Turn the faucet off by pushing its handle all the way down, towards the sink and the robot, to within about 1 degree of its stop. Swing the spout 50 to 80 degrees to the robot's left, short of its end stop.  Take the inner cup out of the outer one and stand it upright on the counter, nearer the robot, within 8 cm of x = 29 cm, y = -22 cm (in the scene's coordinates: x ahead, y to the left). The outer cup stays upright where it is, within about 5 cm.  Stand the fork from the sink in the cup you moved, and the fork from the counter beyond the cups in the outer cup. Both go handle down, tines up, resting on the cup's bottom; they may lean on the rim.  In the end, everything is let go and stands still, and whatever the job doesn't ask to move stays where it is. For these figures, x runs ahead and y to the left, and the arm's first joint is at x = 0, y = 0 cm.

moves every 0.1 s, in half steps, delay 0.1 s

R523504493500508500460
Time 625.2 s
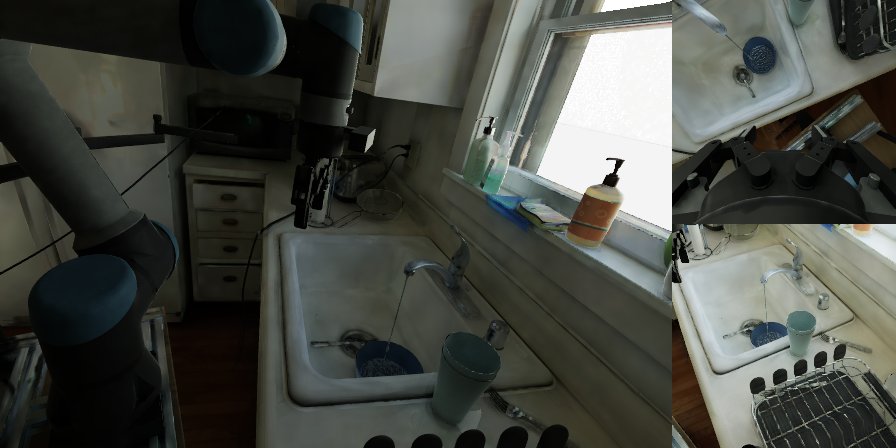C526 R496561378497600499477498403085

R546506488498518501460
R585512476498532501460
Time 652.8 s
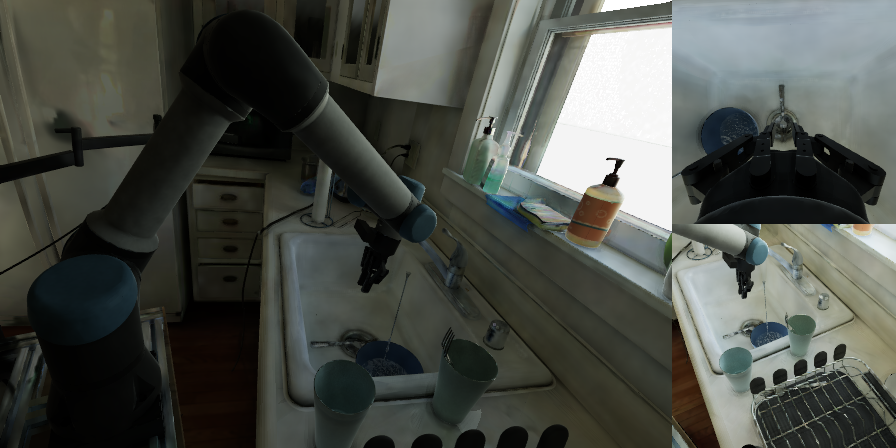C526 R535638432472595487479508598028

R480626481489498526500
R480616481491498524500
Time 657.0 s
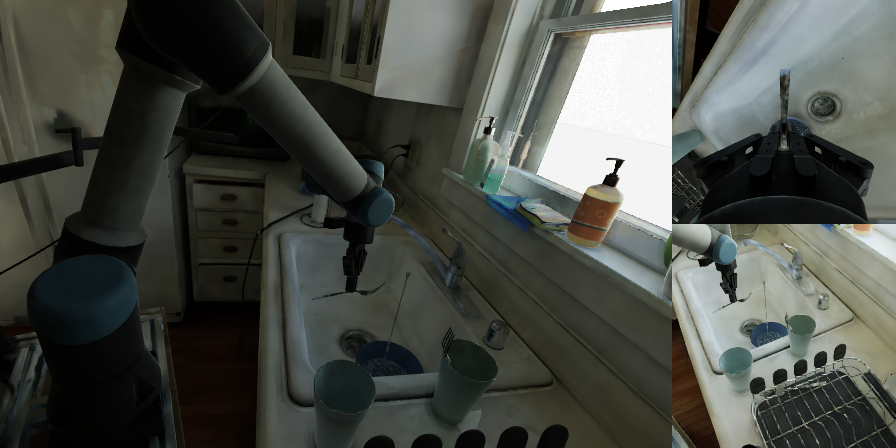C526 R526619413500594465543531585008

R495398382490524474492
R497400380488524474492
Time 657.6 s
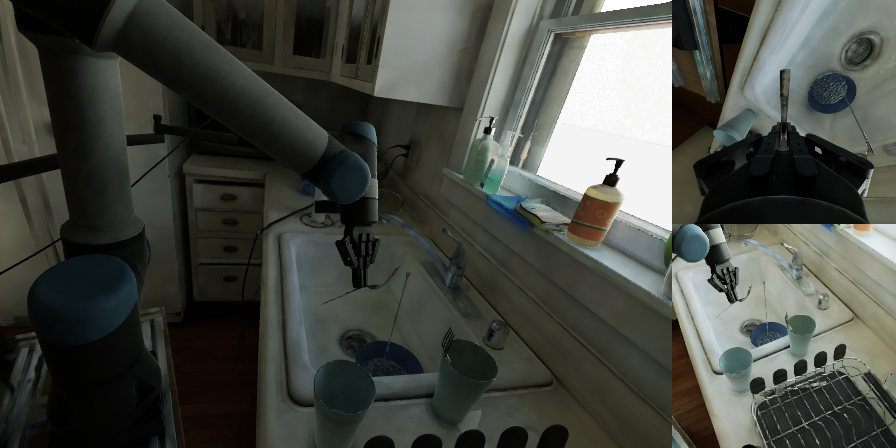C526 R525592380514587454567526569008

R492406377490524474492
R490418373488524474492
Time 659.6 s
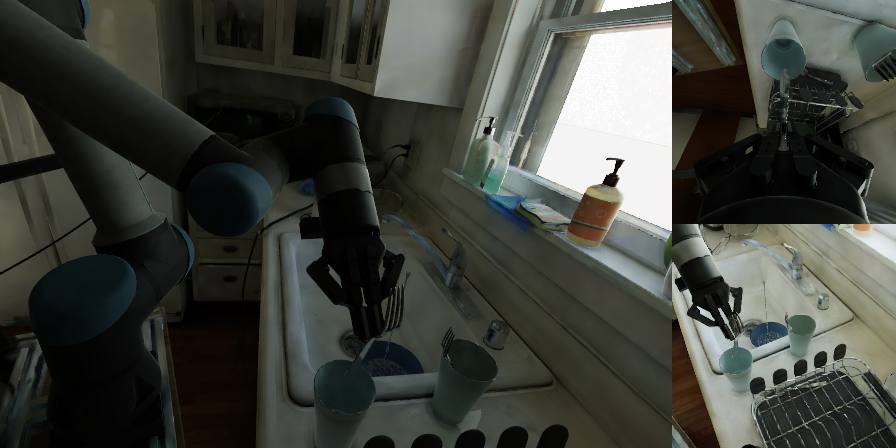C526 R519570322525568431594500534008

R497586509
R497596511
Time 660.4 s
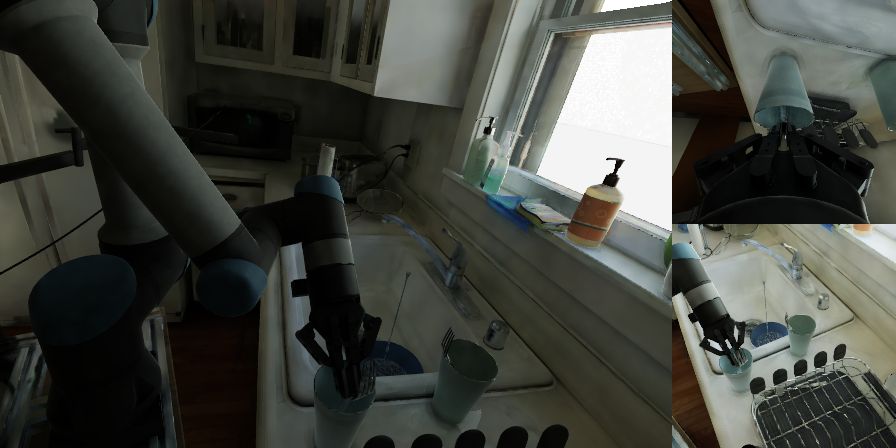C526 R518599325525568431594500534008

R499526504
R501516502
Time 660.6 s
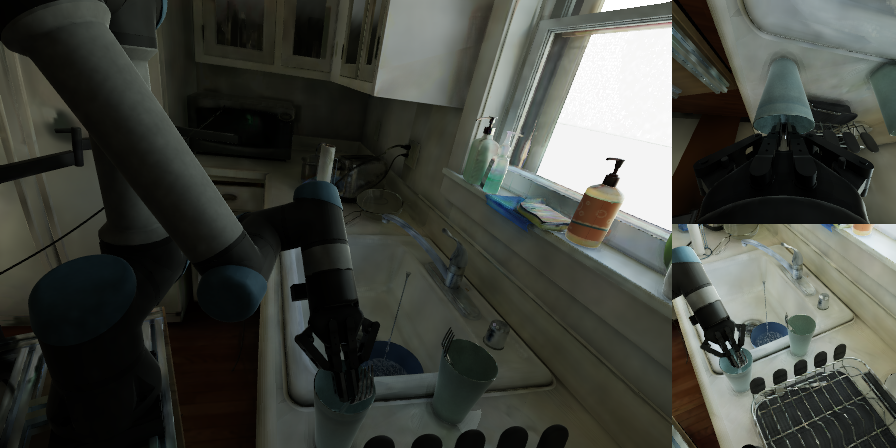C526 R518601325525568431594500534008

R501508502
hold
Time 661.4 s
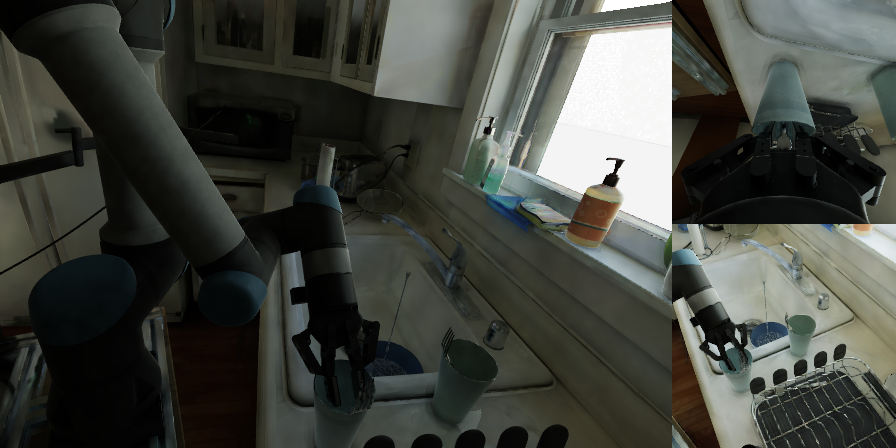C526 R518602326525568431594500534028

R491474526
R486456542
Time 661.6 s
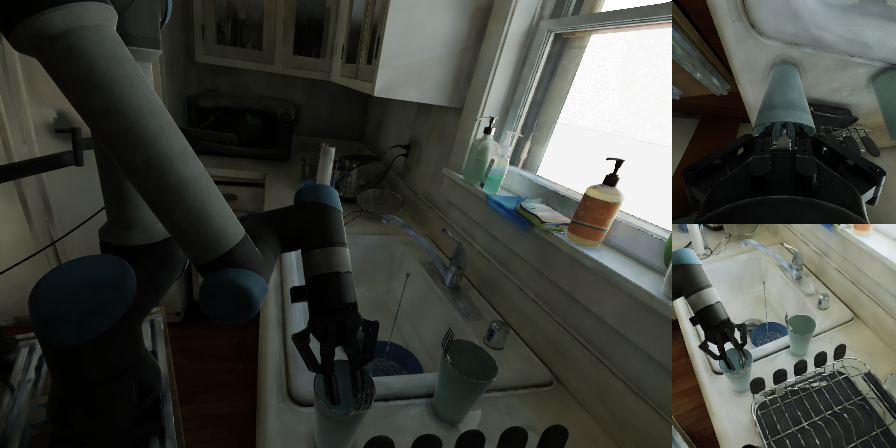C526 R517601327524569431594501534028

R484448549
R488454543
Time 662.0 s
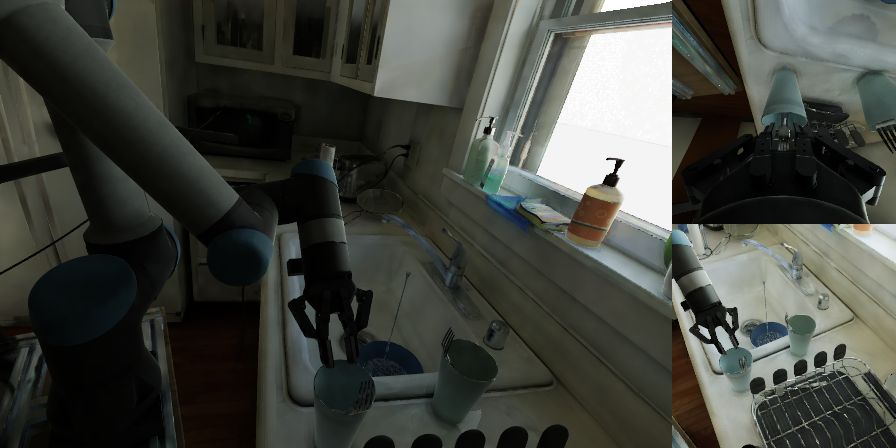C526 R514594335524569431594501534028

R500488506
R502496499
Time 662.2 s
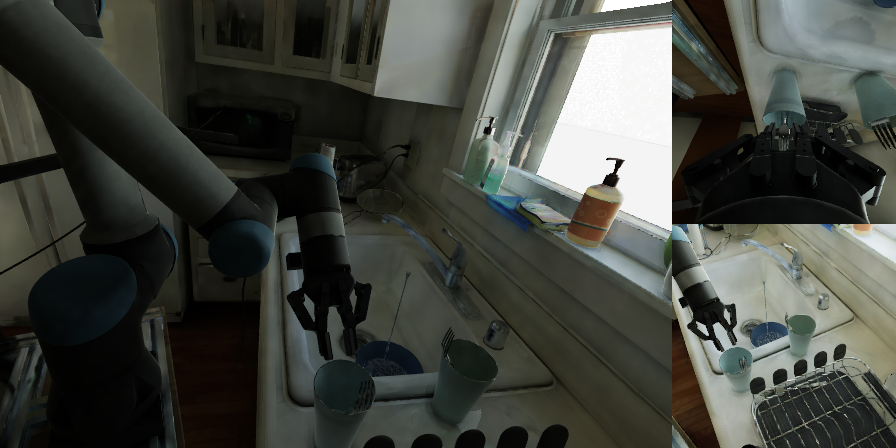C526 R514593336524568431594501534028

R502496499
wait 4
R497472511499500498540
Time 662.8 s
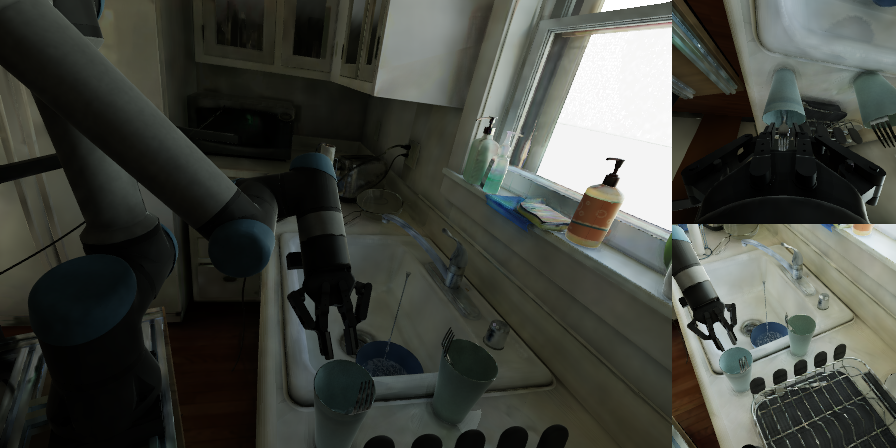C526 R514592336525568431594501534028

R494446521499500498540
R488410535499500498540
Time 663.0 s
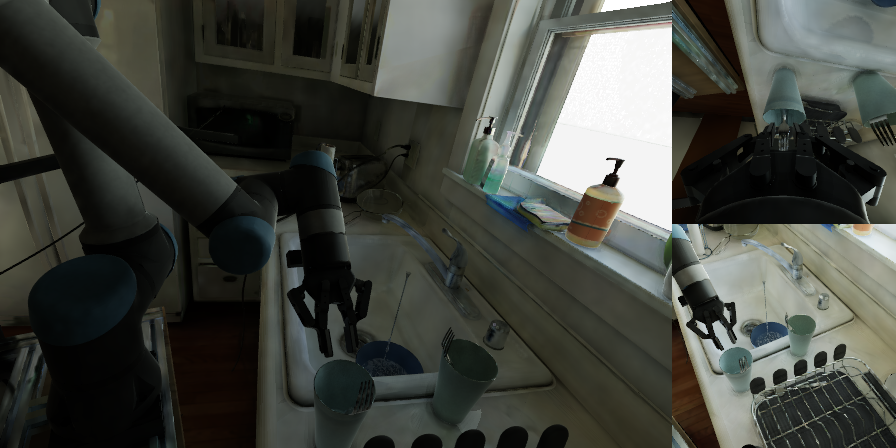C526 R514590337525568431594501534035

R485394540500500500540
R486404538500500500533
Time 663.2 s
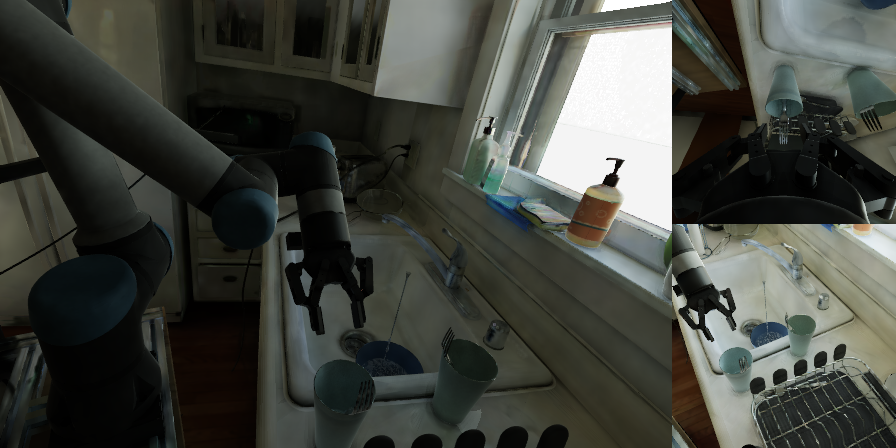C526 R512581340525568431594501534057

R492428528500500500522
R496466514500500500511
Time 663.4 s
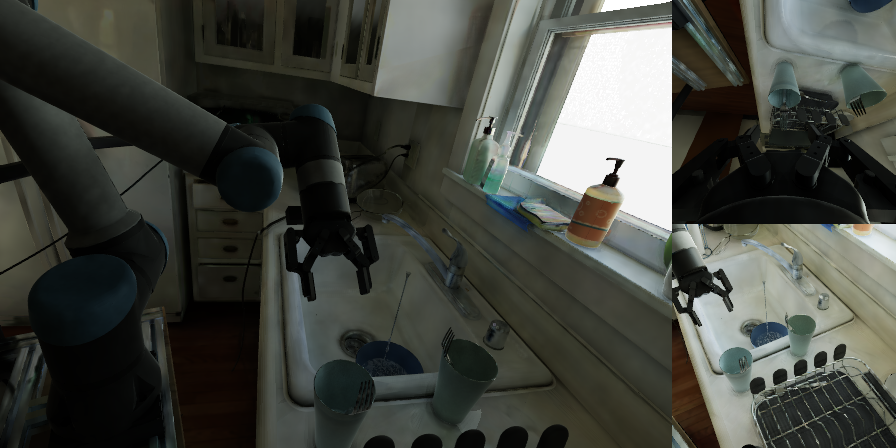C526 R511573343525568431594501534079

R498486507
hold
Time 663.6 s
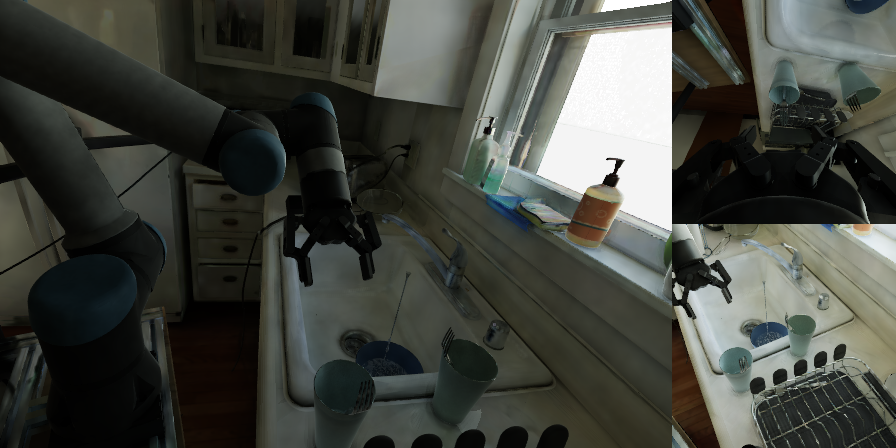C526 R511570344525568431594501534085

hold
hold
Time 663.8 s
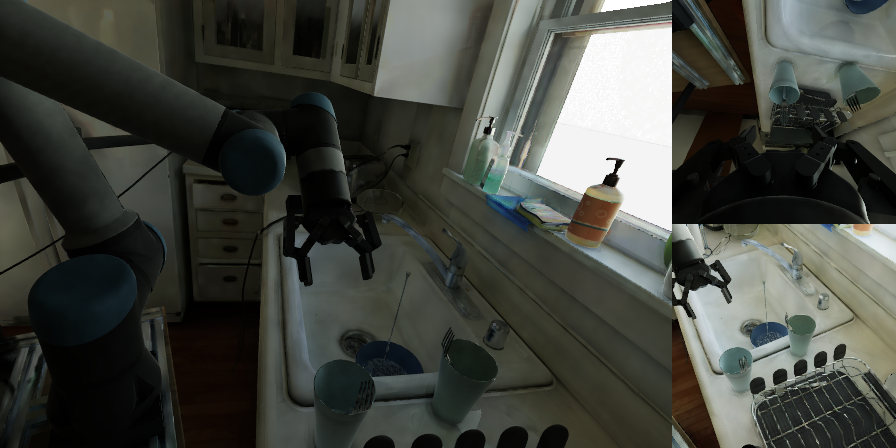C526 R511570345525568431594501534085

hold
hold
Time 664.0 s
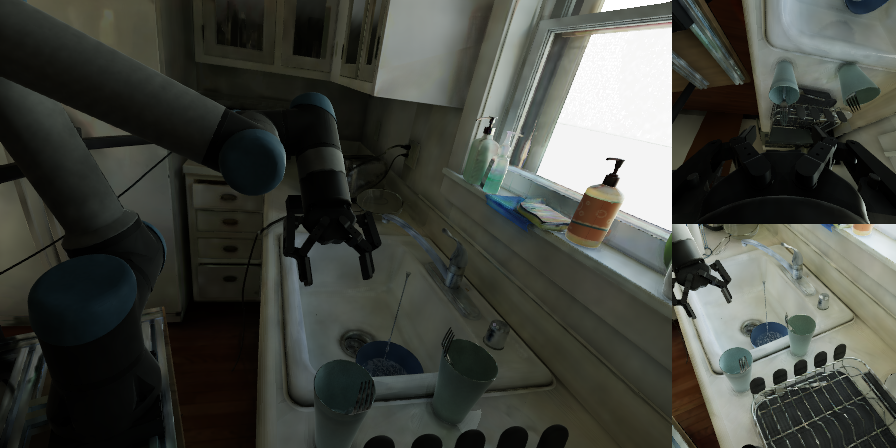C526 R511570345525568431594501534085

hold
hold
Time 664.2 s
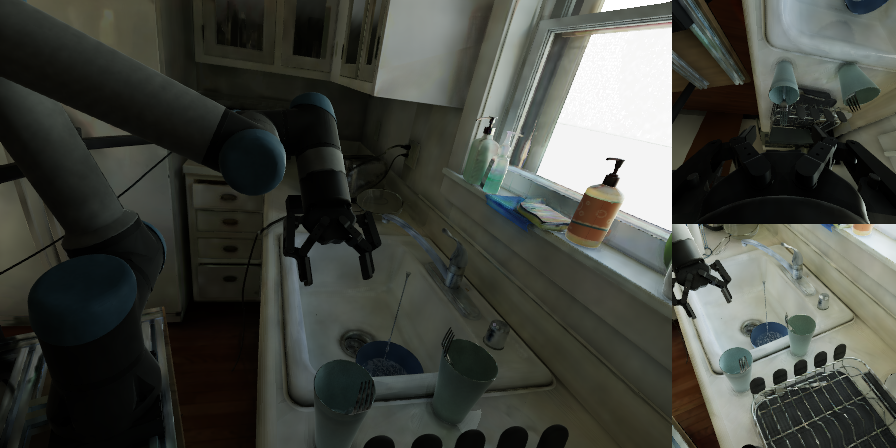C526 R511570345525568431594501534085

hold
hold
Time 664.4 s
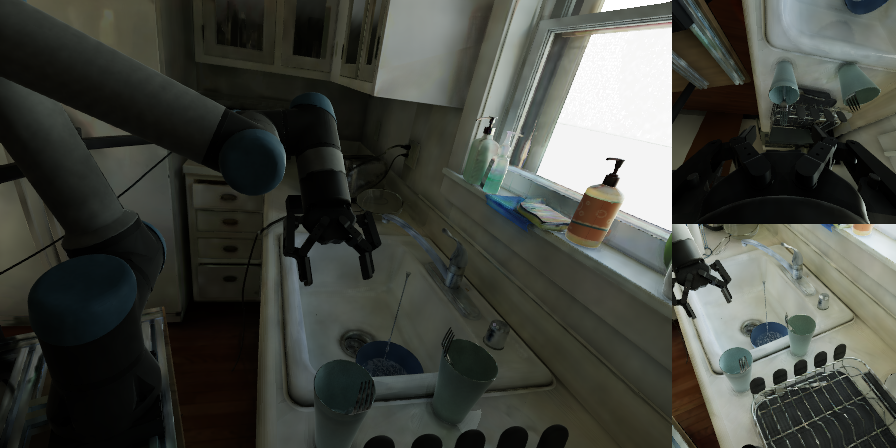C526 R511570345525568431594501534085

hold
hold
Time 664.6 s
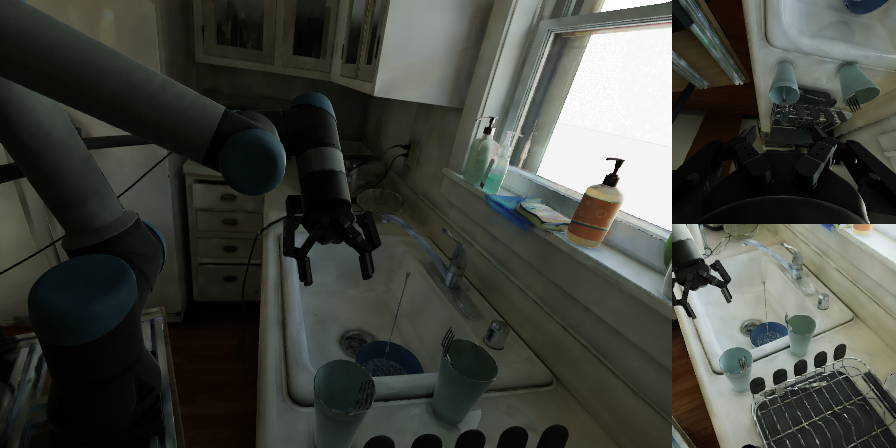C526 R511570345525568431594501534085

hold
hold
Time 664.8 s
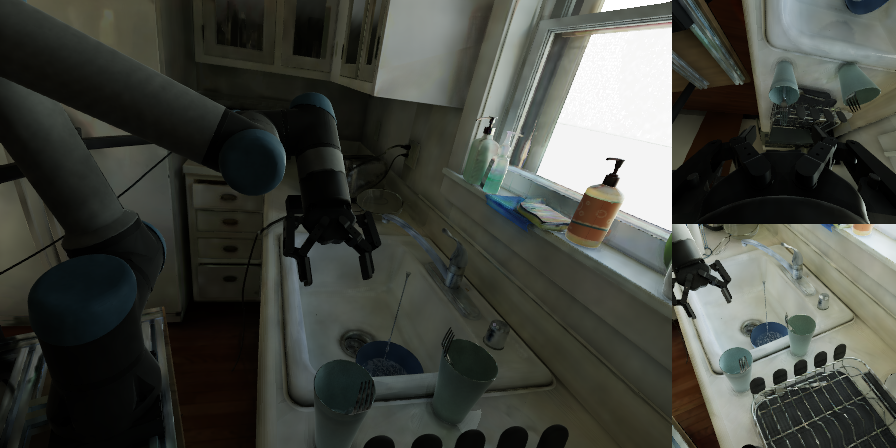C526 R511570345525568431594501534085

done
